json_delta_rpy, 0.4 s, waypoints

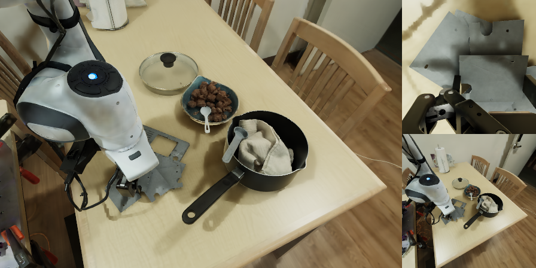R 372 -59 16, 5 8 -100, 53 85 9, 75. Camera 372 -392 586, 27 55 -79, 92 -40 4

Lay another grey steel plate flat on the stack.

{"arm": {"position": {"x": -4.9, "y": 67.3, "z": 52.9}, "rotation": {"roll": -1.4, "pitch": 0.0, "yaw": 29.7}, "grip": 0.72}}
